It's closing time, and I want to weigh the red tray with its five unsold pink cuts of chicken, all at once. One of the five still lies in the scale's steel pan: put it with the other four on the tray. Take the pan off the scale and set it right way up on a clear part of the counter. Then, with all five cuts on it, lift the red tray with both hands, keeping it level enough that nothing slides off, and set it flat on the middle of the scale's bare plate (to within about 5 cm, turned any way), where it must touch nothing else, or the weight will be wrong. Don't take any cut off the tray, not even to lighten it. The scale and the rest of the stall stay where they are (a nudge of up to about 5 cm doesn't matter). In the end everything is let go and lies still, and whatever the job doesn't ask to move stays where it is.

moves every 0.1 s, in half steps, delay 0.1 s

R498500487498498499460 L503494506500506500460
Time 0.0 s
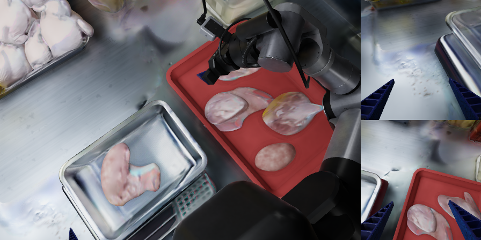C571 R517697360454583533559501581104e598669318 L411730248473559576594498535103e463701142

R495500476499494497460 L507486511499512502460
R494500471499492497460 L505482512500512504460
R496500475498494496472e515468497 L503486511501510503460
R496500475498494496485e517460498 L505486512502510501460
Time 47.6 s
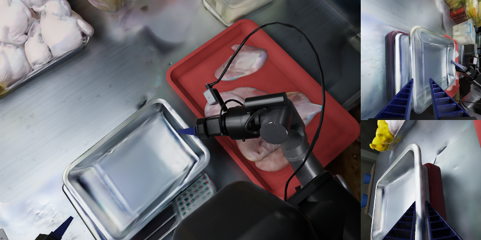C571 R497727320415552512552576540014e593718270 L429708257527560575551425541032e435692154

R502502501501500498487
R502502501500500500487
R502502501500500500487
R500490500
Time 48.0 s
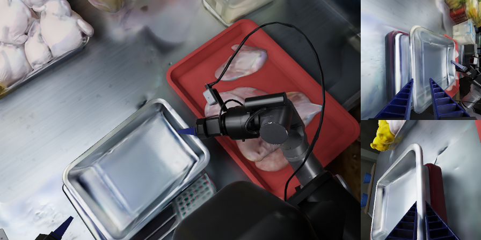C571 R497728320415551513552576540014e593718270 L429708257527560575551425541032e435692154

R500480500
R500470500
R499464502
R496462502
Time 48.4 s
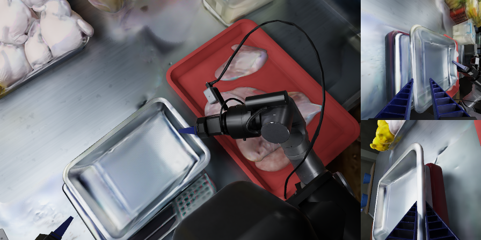C571 R498725320416553513554575539013e593717273 L429708257527560575551425541032e435692154

R493458500
R494456499
R494464499
R494476499
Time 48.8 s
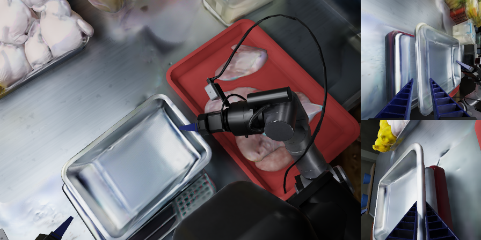C571 R498719320416553513554575539013e593716276 L429708257527560575551425541032e435692154

R495486497
R495488497
R494488499
R496488500
R496488500
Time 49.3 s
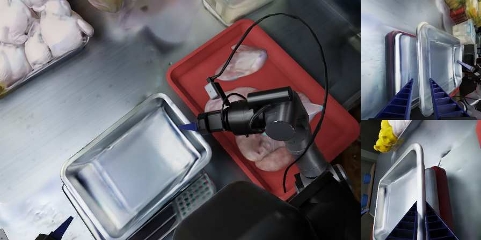C571 R497718320416553512553575539013e593716277 L429708257527560575551425541032e435692154

R496492500
R497494498
hold
hold
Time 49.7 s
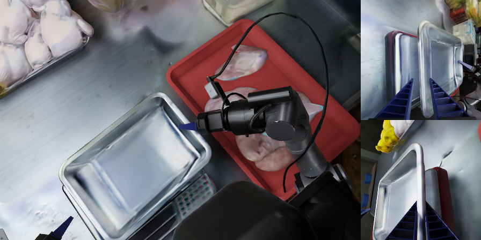C571 R497717320416552513552575540013e592716278 L429708257527560575551425541032e435692154

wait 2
R490500508
R481500517500502500490
R478502522
R479502520
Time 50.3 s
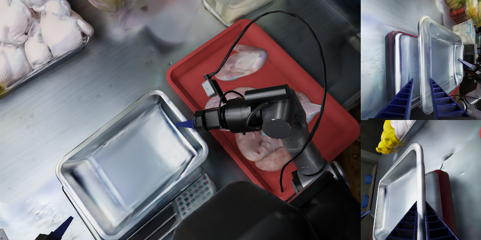C571 R494717323415552513552575540013e590716280 L429708257527560575551425541032e435692154

R484502516
R483502518500502500490
R480502518498504499490
R479500520
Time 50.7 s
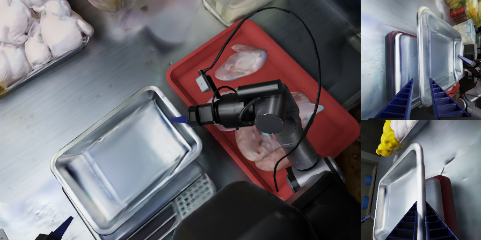C571 R490717326416552514553576538013e587716283 L429708257527560575551425541032e435692154

R477500519
R479502520501502498490
R479502520
R481502517
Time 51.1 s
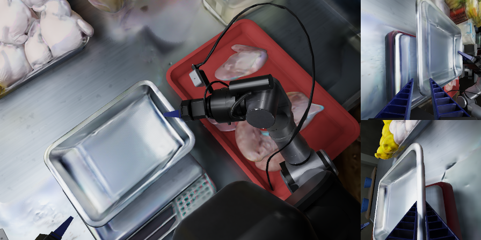C571 R486717330416552515554575538013e583715287 L429708257527560575551425541032e435692154

R480502518500502500490
R479502520
R477500519500502500490
R479502520
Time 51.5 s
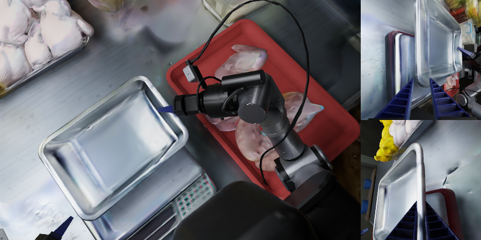C571 R482717334416552516554575537013e579715290 L429708257527560575551425541032e435692154

R479502520500502500490
R478502522
R480500518500502500490
R481500517
